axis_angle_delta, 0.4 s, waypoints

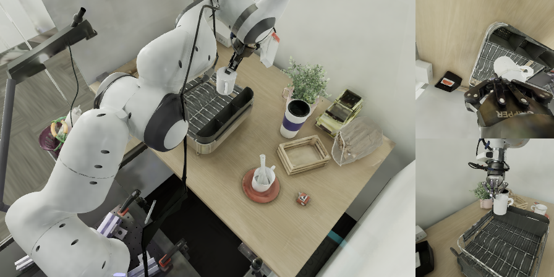R 726 152 442, -15 31 -94, -91 -42 1, 5. Camera 134 -315 1168, 38 37 -85, 70 -72 0

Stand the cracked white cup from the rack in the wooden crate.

position: 0.1 -15.0 -0.5; rotation: 0.00 0.11 -0.99 27.7; gripper: 0.0
